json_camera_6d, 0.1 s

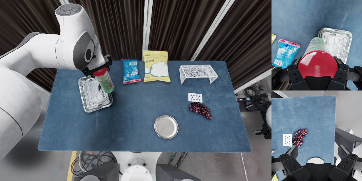R 442 109 533, 2 39 92, -3 92 -39, 85. L -168 -86 680, 4 40 91, -88 44 -16, 64. Camera 857, -2 -38 -93
{"right": {"position": [0.442, 0.109, 0.533], "rotation": [0.999, 0.014, -0.032, -0.025, 0.919, -0.392], "gripper": 0.085}, "left": {"position": [-0.168, -0.086, 0.680], "rotation": [0.471, 0.800, -0.372, -0.881, 0.444, -0.162], "gripper": 0.064}}

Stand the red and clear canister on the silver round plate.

{"right": {"position": [0.442, 0.109, 0.533], "rotation": [0.999, 0.013, -0.032, -0.025, 0.919, -0.393], "gripper": 0.085}, "left": {"position": [-0.139, -0.060, 0.669], "rotation": [0.501, 0.797, -0.338, -0.865, 0.470, -0.175], "gripper": 0.024}}
